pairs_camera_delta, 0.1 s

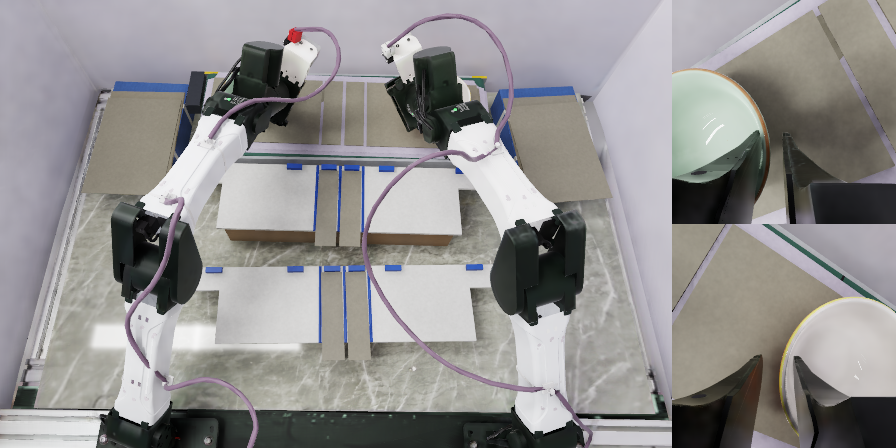R 147 -229 940, -19 -44 88, 86 -51 -7, 27. L -107 -240 943, 22 -43 88, 85 53 4, 19. Camera 914, 0 -41 -91

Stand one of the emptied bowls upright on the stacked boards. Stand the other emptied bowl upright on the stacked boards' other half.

R: position x=+1 y=+2 z=-33 rotation rx=-0.4 ry=-0.1 rz=+0.7 grip=+9 | L: position x=-1 y=-2 z=-21 rotation rx=+0.6 ry=+0.0 rz=+0.0 grip=+17
